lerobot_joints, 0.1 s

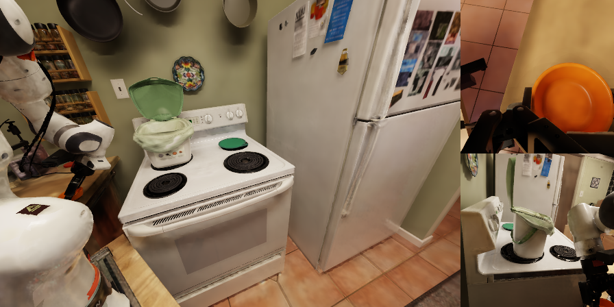R joints 34 3 32 -139 51 129 52, 71 482 25, -59 26 -77, 41 91 -1, 78. Camera 98 -396 394, 70 57 -42, 60 -80 -9
{"j1.pos": 34.0, "j2.pos": 3.2, "j3.pos": 32.5, "j4.pos": -138.9, "j5.pos": 50.9, "j6.pos": 129.4, "j7.pos": 52.2, "grip.pos": 89}

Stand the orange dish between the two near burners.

{"j1.pos": 29.9, "j2.pos": -5.3, "j3.pos": 28.4, "j4.pos": -140.1, "j5.pos": 48.6, "j6.pos": 119.5, "j7.pos": 51.5, "grip.pos": 43}
